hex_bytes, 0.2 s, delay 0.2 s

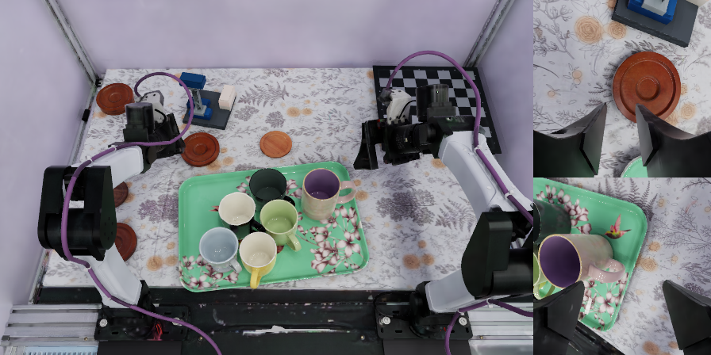R 220 787 510, -51 75 43, 85 35 40, 89. L -265 878 626, 12 66 75, 97 -22 4, 32. Camera 948, -2 86 51, 100 3 0

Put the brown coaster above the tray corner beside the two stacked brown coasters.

8008008008008008000007AE7E88FF7FF80B801A3B
